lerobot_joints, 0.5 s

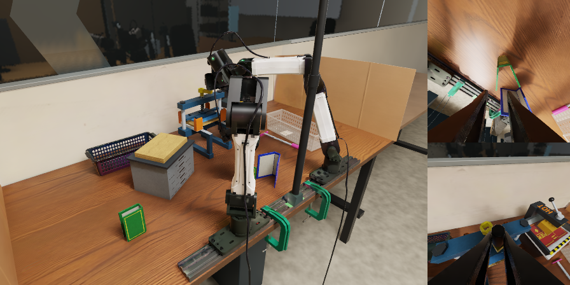R joints 37 112 108 -27 47 25, 504 -32 322, 90 -24 -37, -26 -97 -1, 18. L joints -50 83 70 -74 0 -93, 164 61 150, 0 0 -100, 70 -72 0, 33. Camera -414 679 646, 69 -55 -47, -62 -78 -1
{"right_j1.pos": 37.3, "right_j2.pos": 112.1, "right_j3.pos": 108.3, "right_j4.pos": -27.0, "right_j5.pos": 46.7, "right_j6.pos": 25.3, "right_grip.pos": 19, "left_j1.pos": -50.3, "left_j2.pos": 83.1, "left_j3.pos": 70.4, "left_j4.pos": -74.5, "left_j5.pos": 0.2, "left_j6.pos": -93.0, "left_grip.pos": 35}

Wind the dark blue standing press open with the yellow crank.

{"right_j1.pos": 37.3, "right_j2.pos": 111.2, "right_j3.pos": 102.1, "right_j4.pos": -22.5, "right_j5.pos": 46.5, "right_j6.pos": 25.1, "right_grip.pos": 0, "left_j1.pos": -50.3, "left_j2.pos": 83.1, "left_j3.pos": 70.4, "left_j4.pos": -74.5, "left_j5.pos": 0.2, "left_j6.pos": -93.0, "left_grip.pos": 35}
